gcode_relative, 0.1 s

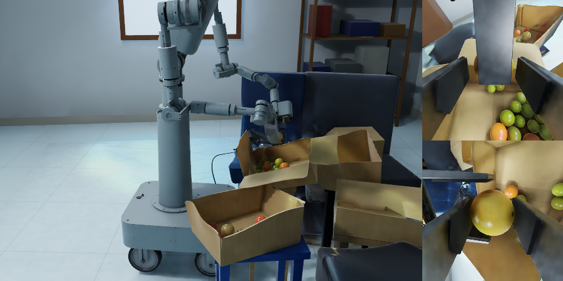R 480 -128 347, 25 68 -68, 12 -72 -68, 45. L 481 -114 353, 7 -83 -55, -96 11 -27, 59. Base. Head -24 71. Camera 388 -2063 1027, -10 93 -34, 99 11 0

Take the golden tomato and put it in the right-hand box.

T1 G91 G1 X-5.2 Y-14.6 Z-0.2 A-0.6 B0.2 C-0.4 S43.0
T2 G91 G1 X-1.0 Y7.5 Z7.6 A1.3 B-0.9 C-0.3 S57.6
